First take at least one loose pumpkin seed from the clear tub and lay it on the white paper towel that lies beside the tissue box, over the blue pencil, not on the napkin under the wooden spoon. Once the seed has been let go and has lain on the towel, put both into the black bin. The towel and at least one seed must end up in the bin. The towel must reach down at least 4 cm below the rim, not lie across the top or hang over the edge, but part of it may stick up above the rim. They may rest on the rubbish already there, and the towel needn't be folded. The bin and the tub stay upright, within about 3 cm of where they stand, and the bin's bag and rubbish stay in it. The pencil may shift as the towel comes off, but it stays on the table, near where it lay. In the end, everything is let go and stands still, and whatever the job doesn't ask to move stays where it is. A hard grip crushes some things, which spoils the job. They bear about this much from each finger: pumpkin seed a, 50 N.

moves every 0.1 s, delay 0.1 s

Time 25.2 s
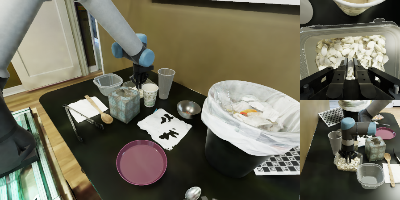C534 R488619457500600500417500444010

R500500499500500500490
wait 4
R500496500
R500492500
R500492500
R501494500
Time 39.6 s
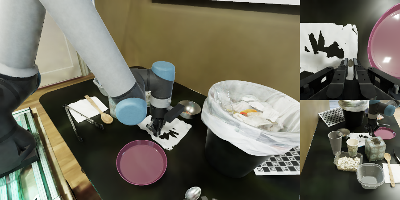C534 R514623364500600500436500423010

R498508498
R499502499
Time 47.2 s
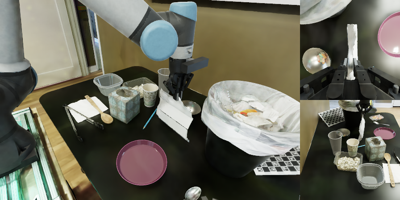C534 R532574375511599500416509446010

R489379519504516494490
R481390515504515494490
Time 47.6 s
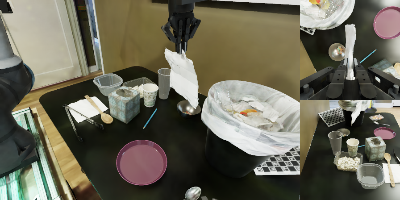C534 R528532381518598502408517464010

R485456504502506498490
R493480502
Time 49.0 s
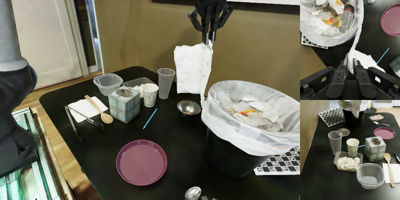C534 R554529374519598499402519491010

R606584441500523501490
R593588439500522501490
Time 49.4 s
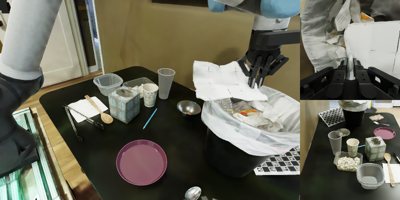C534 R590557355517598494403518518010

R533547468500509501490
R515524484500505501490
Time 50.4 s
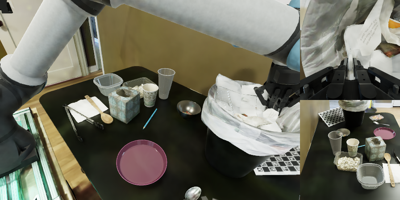C534 R602572345516599492406517529010

hold
hold
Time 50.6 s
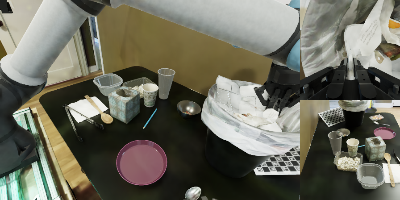C534 R602572344515599492406517529010

hold
hold
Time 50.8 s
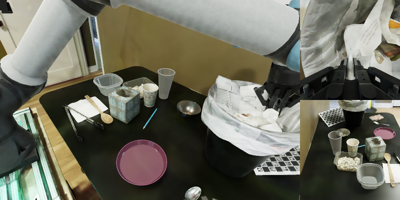C534 R602572344515599492406517529010

R500499500500500500530
R500497500500500500530
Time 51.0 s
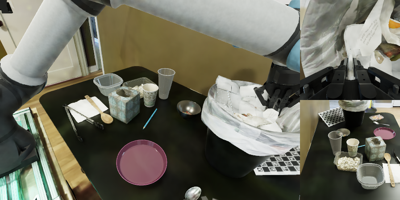C534 R602572344515599492406517529010

R500498500500500500530
R500498500500500500520
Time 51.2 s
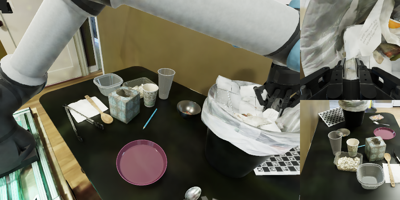C534 R602572344515599492406517529026

R500498500500500500508
R500498500
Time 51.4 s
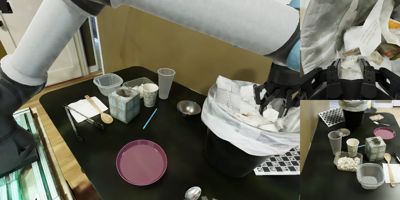C534 R602572344515599492406517529040

R501498500
R501498500
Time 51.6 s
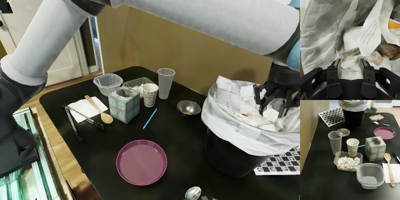C534 R602572344515599492406517529040

R494475504
R477425514
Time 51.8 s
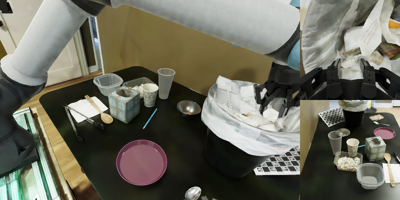C534 R602571344515599492406517529040

R458379523
R467406518
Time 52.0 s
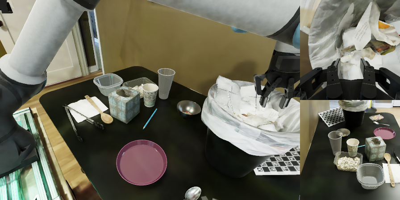C534 R597558347514599492406516529040

R473434513
R489473505
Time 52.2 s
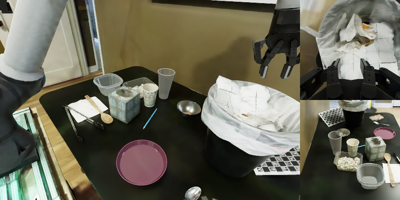C534 R591541350515599492406516529040

R491478505
R500495502
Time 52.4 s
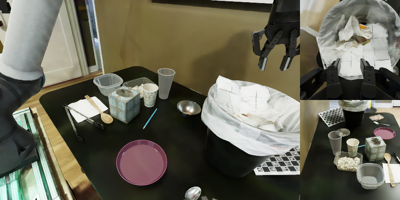C534 R588536351515599492406516529040

R500496501
R500497501
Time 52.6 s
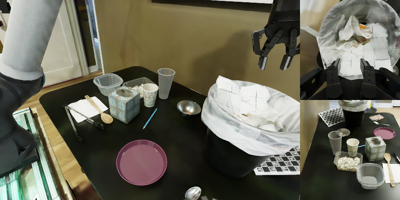C534 R588536351515599492406516529040

R499498500
hold
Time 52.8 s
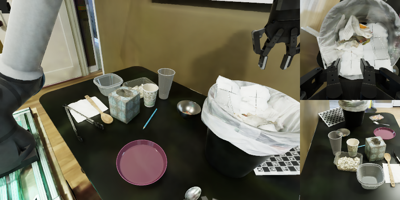C534 R588535351515599492406517529040

hold
hold
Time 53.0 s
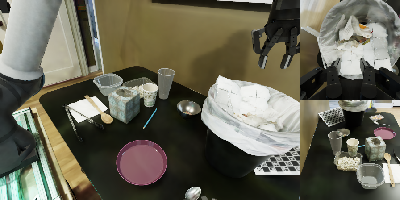C534 R588535351515599492406517529040

hold
hold
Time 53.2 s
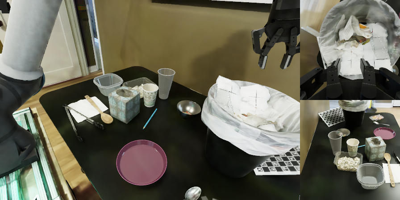C534 R588535351515599492406517529040

hold
hold
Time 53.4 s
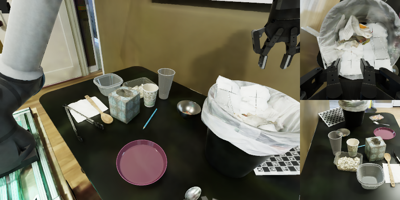C534 R588535351515599492406517529040

hold
hold
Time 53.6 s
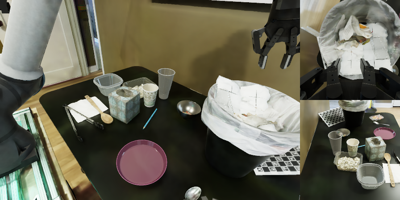C534 R588535351515599492406517529040

hold
hold
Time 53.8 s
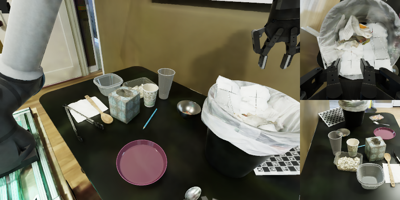C534 R588535351515599492406517529040

hold
hold
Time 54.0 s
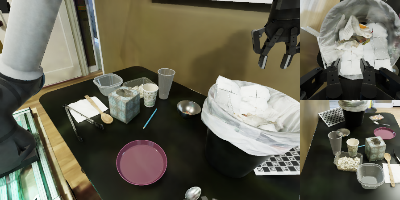C534 R588535351515599492406517529040

done
